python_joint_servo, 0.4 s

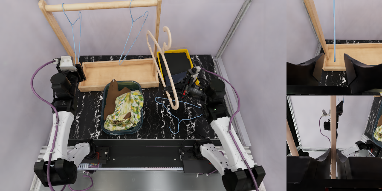R joints 11 50 47 5 -55 91, 200 -101 392, 40 92 2, 4 1 -100, 12. L joints 6 55 51 2 0 4, 356 346 355, 99 10 -2, 10 -99 -7, 50. Camera -167 -8 966, 50 2 -86, 1 -100 -2
right.servo_j([0.188, 0.865, 0.817, 0.096, -0.967, 1.581])
right.gripper.move(0.012)
left.servo_j([0.103, 0.956, 0.893, 0.037, 0.006, 0.064])
left.gripper.move(0.050)

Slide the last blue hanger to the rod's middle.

right.gripper.move(0.000)
left.servo_j([0.040, 0.739, 0.833, -0.112, -0.014, 0.057])
